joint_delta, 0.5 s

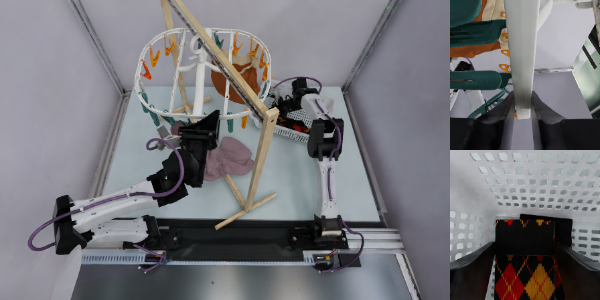R joints 2 150 130 -50 -49 -58, 548 -172 39, 20 77 -61, 95 -30 -7, 73. L joints -66 61 52 24 -59 -80, 251 60 421, 99 -10 14, -13 5 99, 18. Camera -185 19 967, 51 2 -86, 1 -100 -2

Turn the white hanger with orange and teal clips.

R456482594462423541459 L466495640202460333498
